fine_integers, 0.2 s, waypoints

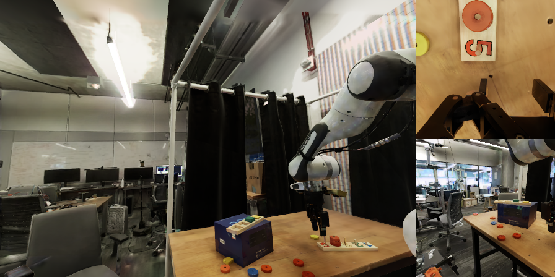R 462 -215 84, -2 -1 -100, -87 49 1, 54. Camera -57 508 389, 90 -40 15, -40 -92 -5
46182,-21477,8370,15730,-26942,-28,5350

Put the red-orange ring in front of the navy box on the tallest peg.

45130,-12013,7102,15791,-27139,-157,5413
